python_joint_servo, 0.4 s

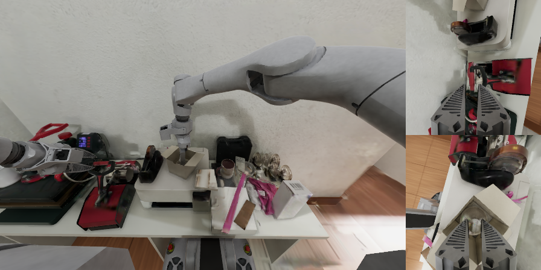R joints 36 9 -116 -64 55 -44 57, 353 146 243, 0 10 -99, 97 25 3, 37. L joints 142 55 -74 -129 10 9 -56, 267 527 313, 64 5 -77, -77 -5 -64, 36. Base. Camera -116 25 703, 84 2 -54, 1 -100 -1
right.servo_j([0.635, 0.161, -2.031, -1.117, 0.968, -0.776, 1.000])
right.gripper.move(0.037)
left.servo_j([2.478, 0.953, -1.294, -2.255, 0.174, 0.159, -0.980])
left.gripper.move(0.036)
base.move(0.000, 0.000, 0.000)

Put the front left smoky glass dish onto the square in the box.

right.servo_j([0.594, 0.149, -2.000, -1.121, 0.907, -0.793, 1.002])
right.gripper.move(0.032)
left.gripper.move(0.037)
